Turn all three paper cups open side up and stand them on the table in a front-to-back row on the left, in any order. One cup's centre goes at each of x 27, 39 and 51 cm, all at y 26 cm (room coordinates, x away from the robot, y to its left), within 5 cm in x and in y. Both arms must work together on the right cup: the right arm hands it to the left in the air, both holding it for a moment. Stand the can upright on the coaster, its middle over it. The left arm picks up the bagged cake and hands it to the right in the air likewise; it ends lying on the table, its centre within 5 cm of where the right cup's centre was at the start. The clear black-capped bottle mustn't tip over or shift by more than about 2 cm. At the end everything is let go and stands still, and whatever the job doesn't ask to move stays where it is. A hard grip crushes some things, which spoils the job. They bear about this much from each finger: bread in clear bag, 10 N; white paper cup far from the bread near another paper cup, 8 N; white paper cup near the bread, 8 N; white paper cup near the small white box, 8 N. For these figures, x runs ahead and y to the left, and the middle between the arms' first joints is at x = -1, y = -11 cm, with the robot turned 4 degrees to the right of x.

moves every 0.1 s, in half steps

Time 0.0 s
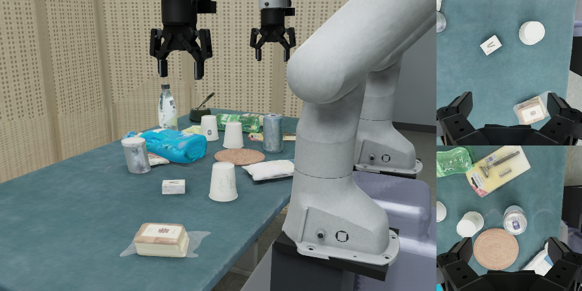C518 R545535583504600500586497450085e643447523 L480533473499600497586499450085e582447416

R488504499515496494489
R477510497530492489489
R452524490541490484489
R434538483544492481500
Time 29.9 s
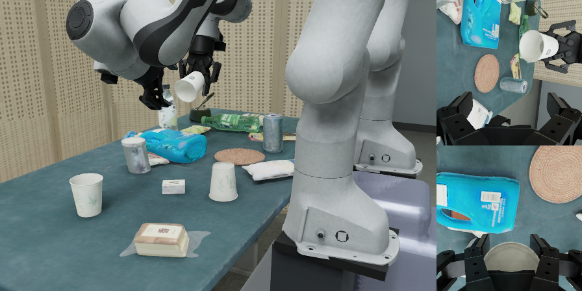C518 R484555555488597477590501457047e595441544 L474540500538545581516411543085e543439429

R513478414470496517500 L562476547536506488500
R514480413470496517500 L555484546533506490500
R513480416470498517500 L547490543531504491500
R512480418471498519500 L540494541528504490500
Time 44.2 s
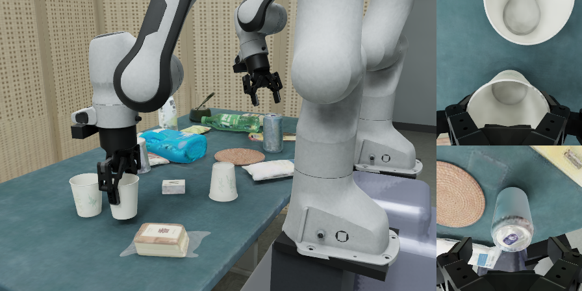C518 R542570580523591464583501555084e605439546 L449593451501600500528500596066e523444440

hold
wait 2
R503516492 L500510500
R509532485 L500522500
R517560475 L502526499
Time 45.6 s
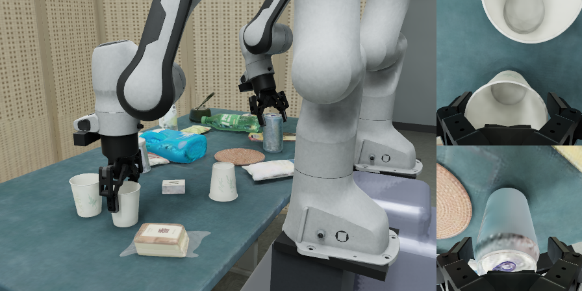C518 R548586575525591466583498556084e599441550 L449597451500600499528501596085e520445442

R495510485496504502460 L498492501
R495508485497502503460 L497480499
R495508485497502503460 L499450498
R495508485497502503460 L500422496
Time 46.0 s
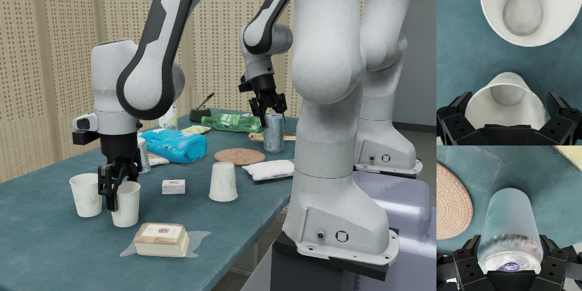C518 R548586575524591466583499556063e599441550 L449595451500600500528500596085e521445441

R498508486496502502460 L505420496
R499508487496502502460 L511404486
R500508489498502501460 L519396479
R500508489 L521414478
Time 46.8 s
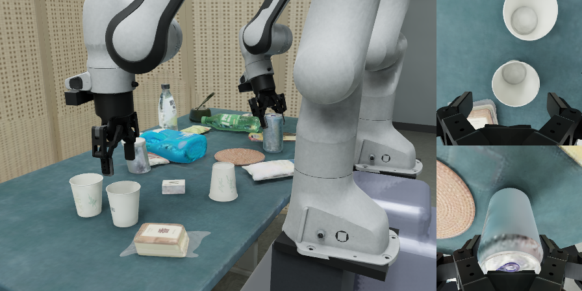C518 R547586574524591465583499555063e600441550 L450574447501600501528498596085e541439432

R480430478498520501490 L554448435494492492500
R481422482500522500490 L552458438494492492500
R464410477503528501490 L553474437493492490500
R448408470503532501490 L553486437493492490500
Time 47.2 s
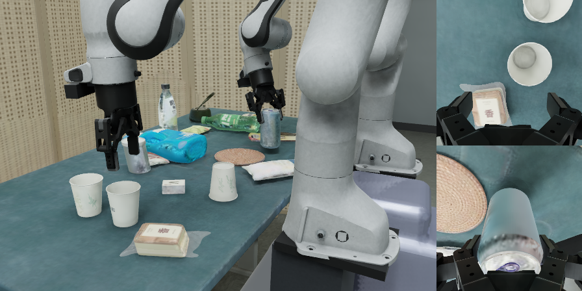C518 R543580570520590462589500546063e603440547 L454569440505600501525498597085e547439428

R437408460503536501490 L556498434493492488500
R451426467502526499490 L547500447493494490500
R445444463502528499490 L546510450493494490500
R439458459500530500490 L545520452493494488500
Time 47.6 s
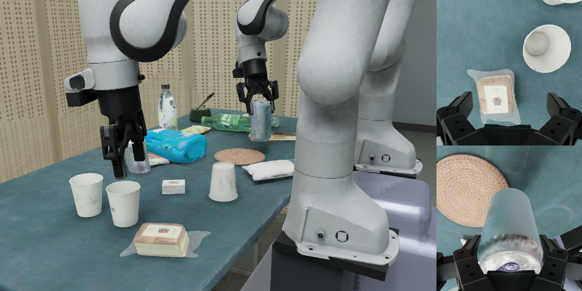C518 R535573565513591460595500532063e606439543 L459571433510600500520498598085e549439427

R426464451499536498490 L545530448492494486500
R439470465502528499490 L537526455493496488500
R438488468502530499490 L532540458493496488500
R440502472502532499490 L527550462493498488500
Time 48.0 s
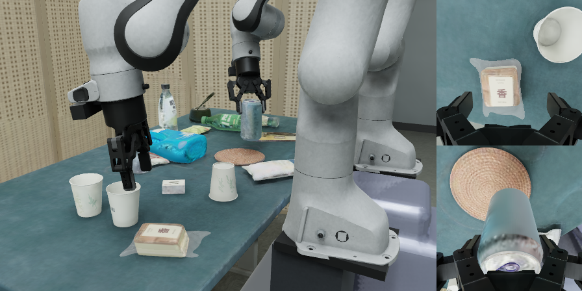C518 R526571558507591458598500518063e605439542 L463575429514599500517497599085e547439427

R440512472500532500490 L523556464493498488500
R449514479499526498490 L516550467493498490500
R460518485499526498490 L512548473494500492500
R467518490499526498490 L507542477496500495500
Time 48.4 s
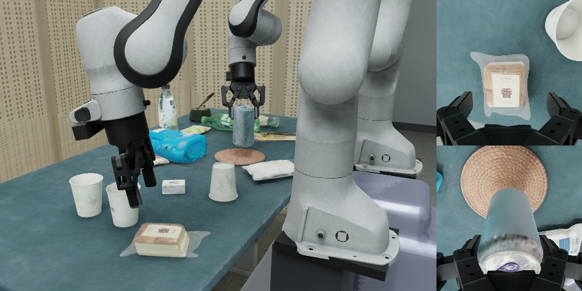C518 R520575554502591458600500505063e601440544 L465582426519598498515499599085e540440429

R472514495499526498490 L505536481
R477510497499524498490 L504530483
R481508497500520500490 L505526487498500496500
R483504496500518500490 L504522489
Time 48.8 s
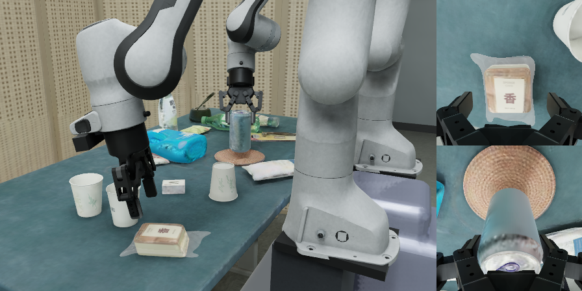C518 R518579554498591458600500494063e598440545 L466587425520598497515500599085e535440430

R488502497500520500490 L503520492
R488502497500526500490 L500520491
R490502498500526500490 L501520493
R490498498500518500490 L501514493
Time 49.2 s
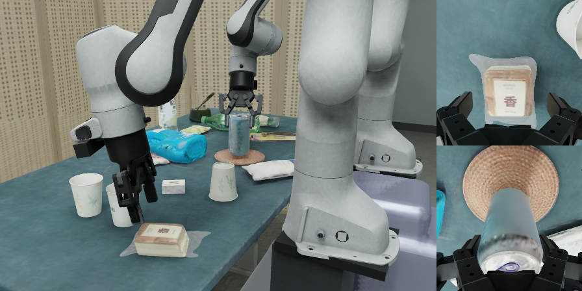C518 R517581554494590458599499484063e597441546 L466589425520598497515500599085e533441431

R493492499500512500490 L501510493
R490488498501508502490 L499506494
R488486499 L499502494
R488486499 L499502494
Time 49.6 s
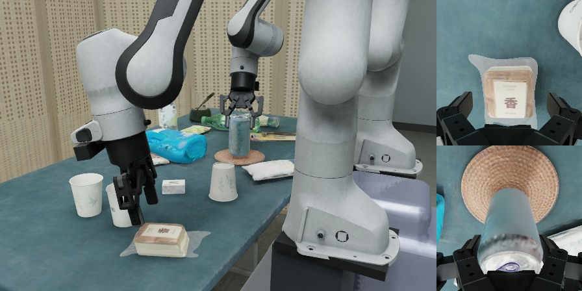C518 R517582554492590458598499481063e597441546 L466590425520598497515500599085e532441431

R490486498 L499500494
R491486500 L500500496
R491486500
R494486501
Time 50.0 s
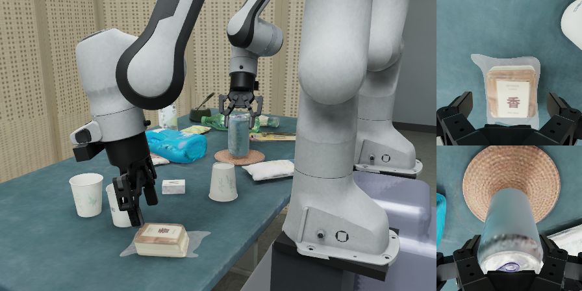C518 R517582553492591458598499480063e597441546 L466590424520598497515500599085e532441431

R496488500
R500490500
R502494499
R504496498
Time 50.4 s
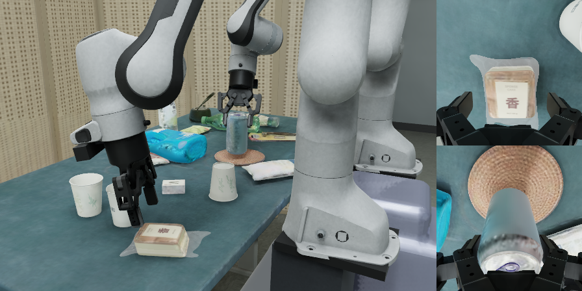C518 R515580554490591459598501479063e598441545 L466590424520598497515500599085e531441431

R505500498
R507502497
R505502498
R504502500
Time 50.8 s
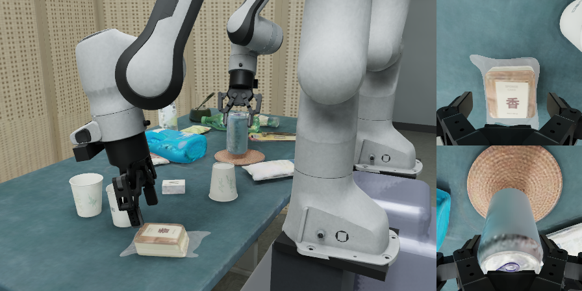C518 R516580553491591458598500479063e598440545 L466590424521598497515500599085e531441431

R504502500
hold
hold
hold
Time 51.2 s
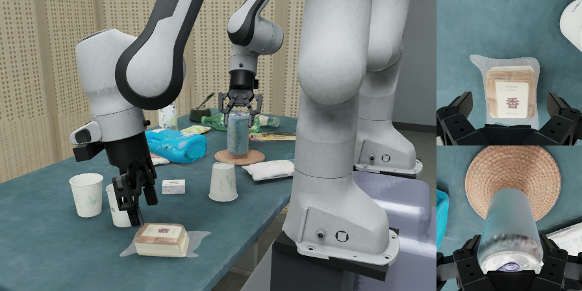C518 R516580553491590458598500479063e598440545 L466590424521598497515500599085e531441431

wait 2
R506512508 L502512499
R511526515 L504524500
R512532519 L508544499500498500500
R510534522 L511562500498496501500
R504528520 L511566500
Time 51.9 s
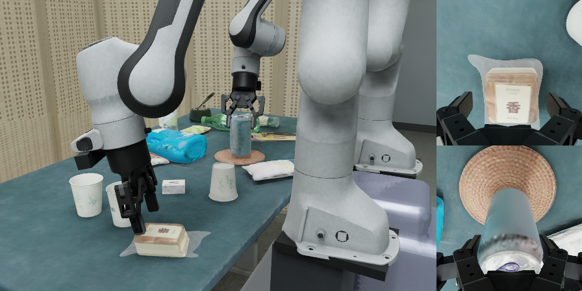C518 R519582554491591459598499478063e598440545 L467595423521598497513500599085e527442432

R498524516 L513564501
R495522513501496502522 L511548504501500502500
R492522512501496502522 L507534506
R494522511501496502522 L503518507
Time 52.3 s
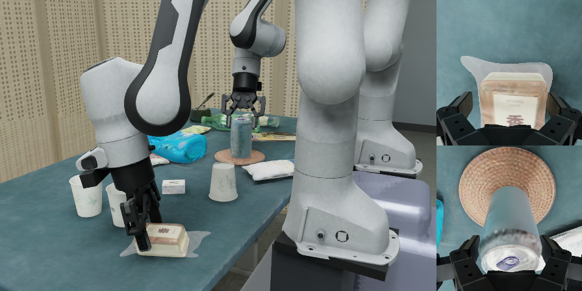C518 R519583555491591459598500478073e598441545 L469602423523597496511501599085e520445435

R494520511500496500517 L499508507
R496512511497498499506 L499504507502504505500
R496502511 L497502508502504505500
R497480514 L499502507502504505482
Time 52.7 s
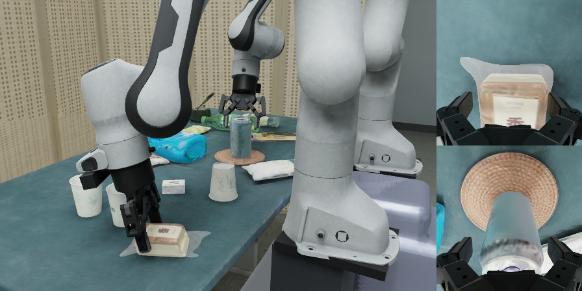C518 R518584556491591459598500479085e596441547 L469602423522597496511501599085e519445435

R501458517 L500502509503502503482
R505442517 L503504507503502503483
R511428519501500497500 L504504505
R514420518504506498500 L505502502
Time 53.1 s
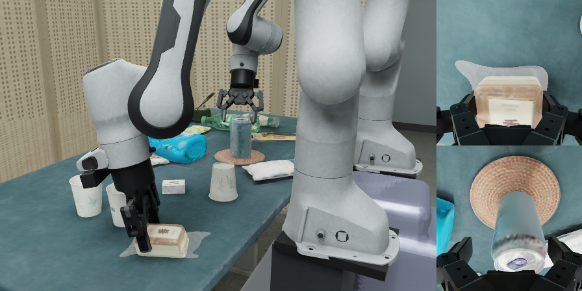C518 R517579559490590457598501479085e598441546 L468603424520598497512500599067e519445435

R515416515503512497500 L506502499
R517414510505516496500 L504486500
R518416507504520494500 L504470500
R519424505504520494500 L505440511
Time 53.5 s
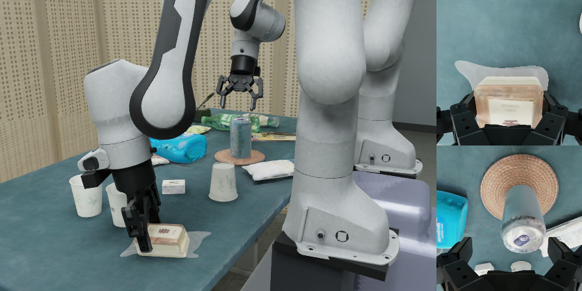C518 R515569562485589458596502472085e606439542 L468602424520598497512500599067e520445435

R520434500504518494500 L506412519
R522442499503518492500 L507388525
R523458499503512492500 L505402522
R523460497503512492500 L509404531
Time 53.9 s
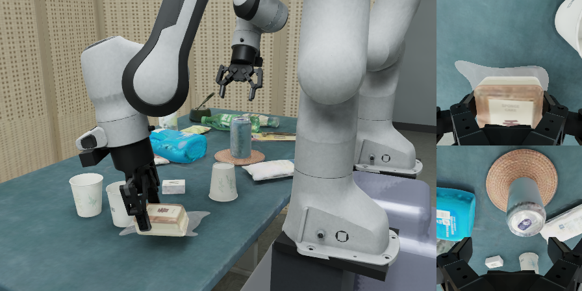C518 R514562562482589459594502465085e611439539 L468592427521598499513498599067e531441432

R520458496503514492500 L515410539496496502500
R519454494503516492500 L517410549496494500500
R519460494503512492500 L514428537493494499500
R516456493504512494500 L514430542493492499500
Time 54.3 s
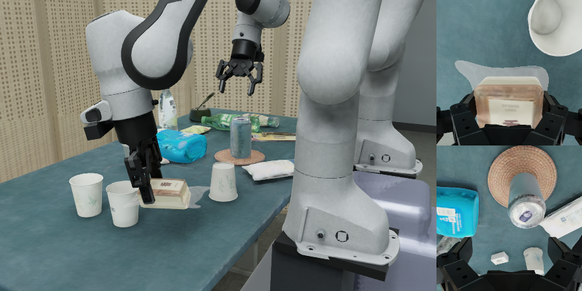C518 R514557562480589459591502460085e614439537 L469582435521598500511497599067e542439430

R515454489504514494500 L515430548493488499500
R512452488503516492500 L517426558493486499500
R514458487503512492500 L513438545494488501500
R511458484503512492500 L512436552496484500500
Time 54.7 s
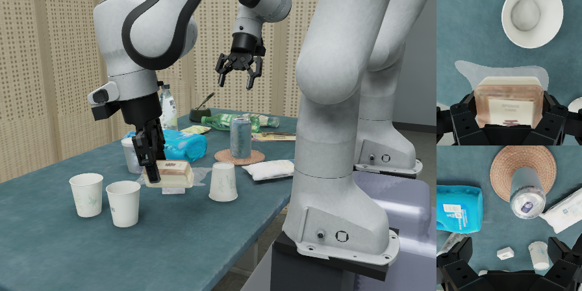C518 R513553562478589460589502454085e617439534 L470575443521598499507499600067e549439429

R507458482504514494500 L513438560497480499500
R506456480505516491500 L514434572497476499500
R509464481504512494500 L510444557497482499500
R507462477504512494500 L509444561497482499500
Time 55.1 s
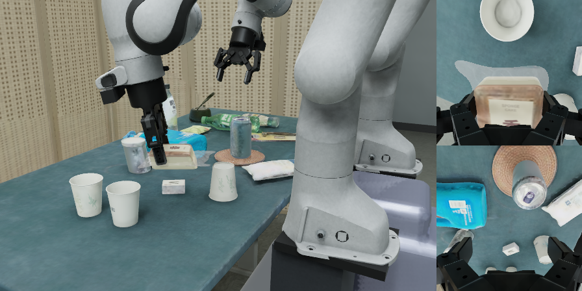C518 R511548561476589461586501449085e620439532 L472569452520598501499500600067e554439428

R507462475504514494500 L510444568499480498500
R503458472503516492500 L512442578499476498500
R505464476504512494500 L509450561497482499500
R503464472502514495500 L510450563497480499500
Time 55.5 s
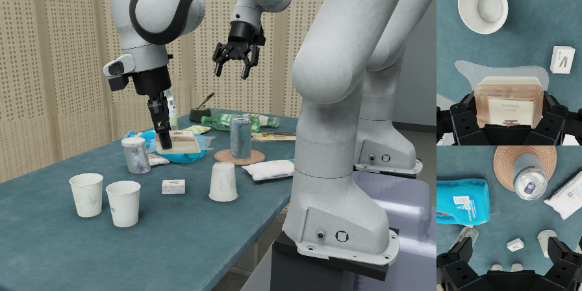C518 R509544559474589463583501445085e622440530 L473565463520598503491499600067e557439428

R502464471502514495500 L513448569497478497500
R501462467502516495500 L515446579498476496500
R502468471502514495500 L511452561497482497500
R501466467500514496500 L511454565497482499500
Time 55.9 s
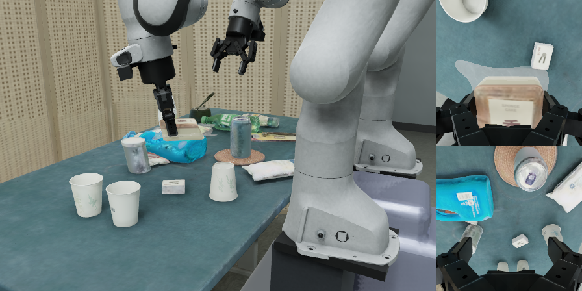C518 R507541557473590465580501441085e623440529 L474561474520598505482499598067e557439429

R499466463500516496500 L511454570497480499500
R496464460500518496500 L514452581498476496500
R500470465500514496500 L512458562497480497500
R497470464501514497500 L512460567497480497500
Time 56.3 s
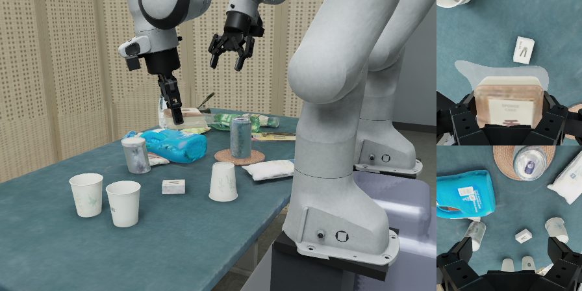C518 R505538554472590466577500436085e624441527 L476557485518598507474498597067e558439430

R497470462501516497500 L512462571497480497500
R493470459501518497500 L513462584498478495500
R496474465501516497500 L509468566496482495500
R494476466502516499500 L506470569496482495500
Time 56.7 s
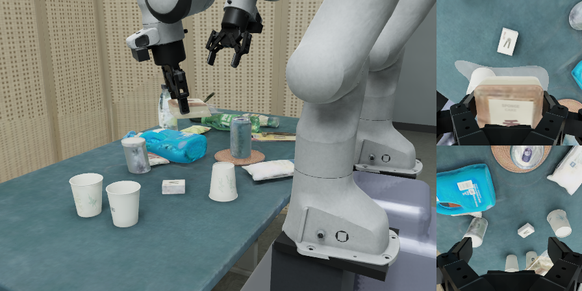C518 R502535551471590467574499432085e625441526 L478553495517598509467498594067e558439431

R491476465502518499500 L505472576496478495500
R489476461502520499500 L506470589498476495500
R494480466502516499500 L503474571498482495500
R493482464502516499500 L502476575496482495500
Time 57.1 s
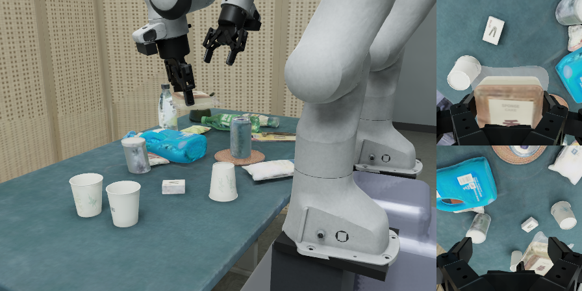C518 R500533548469590468570499429085e625441525 L480551505517598510459498591067e556439434

R493484464502518499500 L502476580496480495500
R490484463502518499500 L503476586496478495500
R494486466502516499500 L502478574497480497500
R495490467501514497500 L501480567498482496500
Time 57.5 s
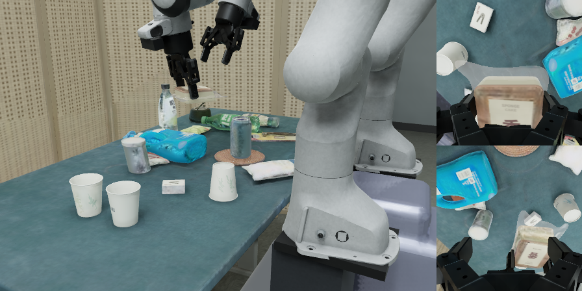C518 R497532544467590470566499424085e625441524 L481549517517598511452499588067e553439437

R497494473501514497500 L500482559498484496500
R498496475501514497500 L497482554499484498500
R497498477502512499500 L495482548497486499500
R497500477502512499500 L495484544497488499500
